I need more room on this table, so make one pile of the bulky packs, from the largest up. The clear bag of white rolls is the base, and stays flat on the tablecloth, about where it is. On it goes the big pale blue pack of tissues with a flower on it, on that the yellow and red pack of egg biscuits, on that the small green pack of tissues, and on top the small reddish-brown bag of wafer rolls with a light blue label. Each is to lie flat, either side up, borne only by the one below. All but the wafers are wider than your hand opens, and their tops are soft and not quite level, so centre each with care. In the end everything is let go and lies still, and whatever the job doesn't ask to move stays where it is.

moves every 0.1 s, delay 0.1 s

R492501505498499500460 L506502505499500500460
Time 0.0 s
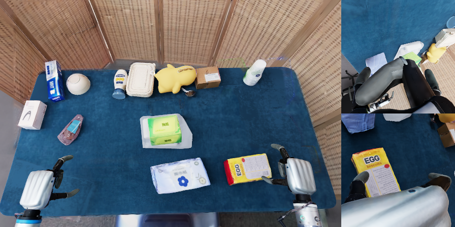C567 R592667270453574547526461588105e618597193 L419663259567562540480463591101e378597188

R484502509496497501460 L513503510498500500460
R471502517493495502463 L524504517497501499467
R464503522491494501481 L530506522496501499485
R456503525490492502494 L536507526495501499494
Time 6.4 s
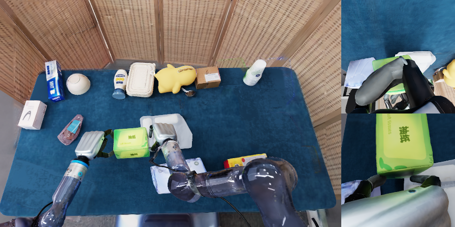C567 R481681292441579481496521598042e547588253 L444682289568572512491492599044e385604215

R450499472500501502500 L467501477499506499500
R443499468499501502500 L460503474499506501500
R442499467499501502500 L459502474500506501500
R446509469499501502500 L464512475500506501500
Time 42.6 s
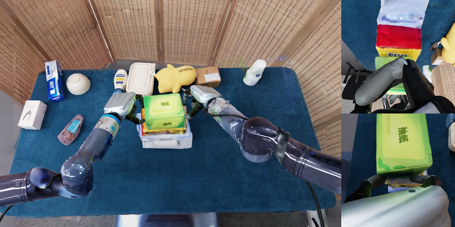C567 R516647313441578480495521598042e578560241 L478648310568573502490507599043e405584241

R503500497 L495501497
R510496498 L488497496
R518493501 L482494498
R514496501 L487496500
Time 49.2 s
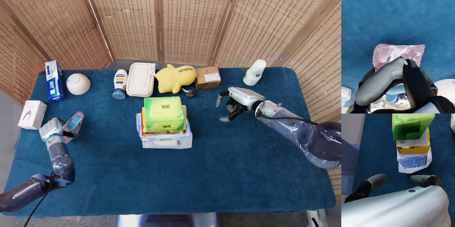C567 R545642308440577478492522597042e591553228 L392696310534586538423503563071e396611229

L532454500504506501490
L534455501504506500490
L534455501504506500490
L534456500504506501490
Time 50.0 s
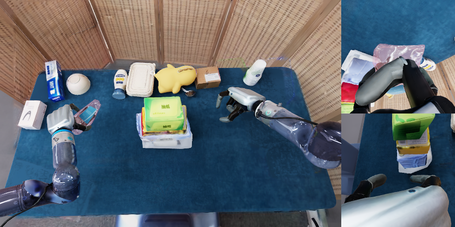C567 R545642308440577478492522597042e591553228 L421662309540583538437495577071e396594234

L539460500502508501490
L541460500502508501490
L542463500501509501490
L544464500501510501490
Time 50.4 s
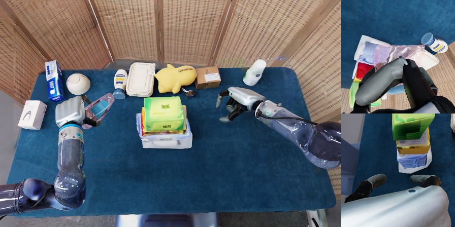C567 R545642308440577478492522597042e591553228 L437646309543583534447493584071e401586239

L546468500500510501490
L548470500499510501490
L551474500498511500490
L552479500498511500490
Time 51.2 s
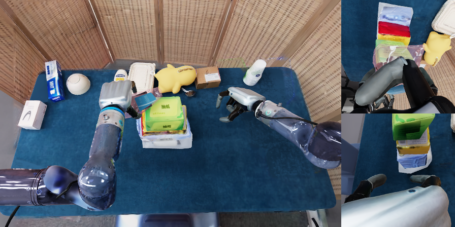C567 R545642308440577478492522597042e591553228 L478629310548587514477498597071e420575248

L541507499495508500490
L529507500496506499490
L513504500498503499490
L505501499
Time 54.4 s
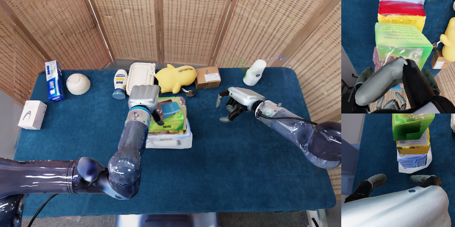C567 R545642308440577478492522597042e591553228 L492637310550587503488504599094e428579251

L484464499
L469471499
L458481498
L452489497
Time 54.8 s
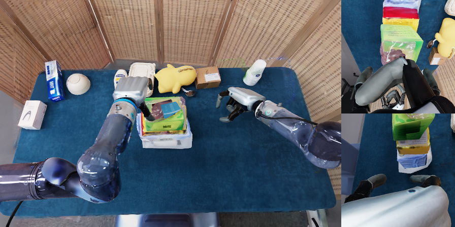C567 R545642308440577478492522597042e591553228 L483626309550587503488504599094e420572247

L457490497
L467493498
L476494498
L489496499
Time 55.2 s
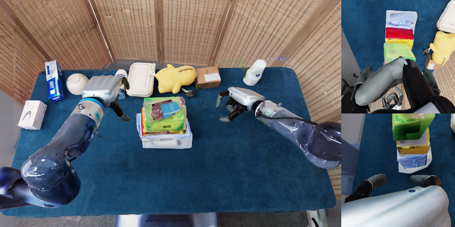C567 R545642308440577478492522597042e591553228 L467623308550587503488504599094e406569238

L496498500
hold
hold
hold
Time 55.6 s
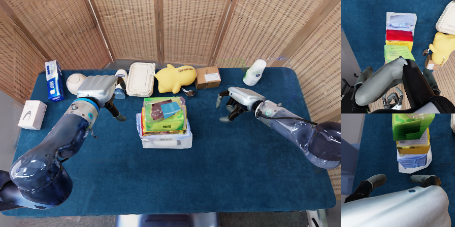C567 R545642308440577478492522597042e591553228 L465623308550587503488504599094e404569237

hold
hold
hold
hold
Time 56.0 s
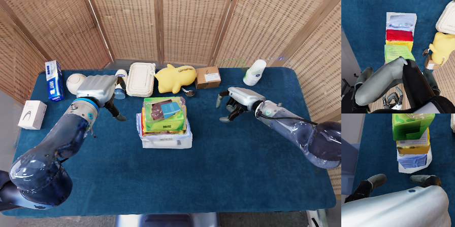C567 R545642308440577478492522597042e591553228 L465622308550587503488504599094e404569236

hold
hold
hold
hold
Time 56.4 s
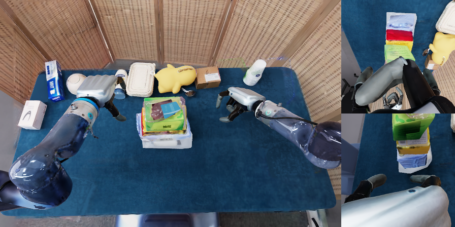C567 R545642308440577478492522597042e591553228 L465622308550587503488504599094e404569236

hold
hold
hold
hold
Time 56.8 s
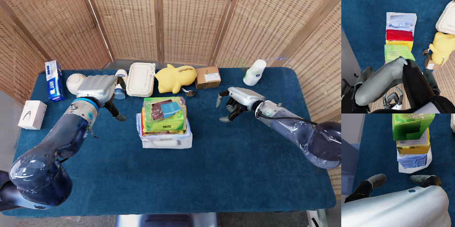C567 R545642308440577478492522597042e591553228 L465622308550587503488504599094e404569236

done
